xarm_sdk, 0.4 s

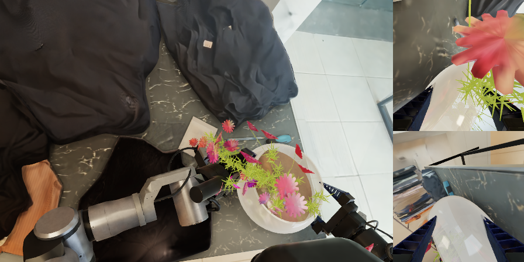R 261 -432 73, 85 21 -48, -52 25 -82, 88. L 359 -223 72, 35 -80 -48, 53 -26 81, 92. Camera 161 196 851, 35 -31 -88, -12 -95 29
right.set_servo_cartesian([261.3, -432.2, 72.9, -120.6, 18.8, -87.2])
right.set_gripper_position(725)
left.set_servo_cartesian([359.0, -223.1, 72.0, 120.8, 19.3, 35.0])
left.set_gripper_position(755)

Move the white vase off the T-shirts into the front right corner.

right.set_servo_cartesian([258.7, -429.3, 69.7, -121.1, 19.3, -86.9])
right.set_gripper_position(701)
left.set_servo_cartesian([356.7, -222.9, 68.2, 120.9, 19.4, 35.0])
left.set_gripper_position(700)
